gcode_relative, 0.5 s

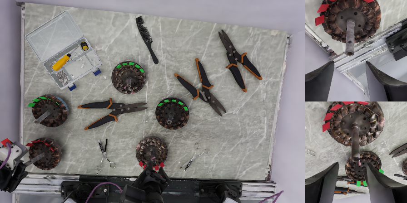R 166 23 158, 0 3 -100, 56 83 2, 46. L 159 491 158, 3 -24 -97, -48 -86 20, 52. Camera 477 96 804, -10 -8 -99, 5 -100 8

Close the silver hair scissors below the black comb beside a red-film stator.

T1 G91 G1 X-12.0 Y-101.4 Z-45.2 A5.7 B8.0 C-3.3 S46.9
T2 G91 G1 X0.0 Y0.0 Z0.0 A0.0 B0.0 C0.0 S51.7
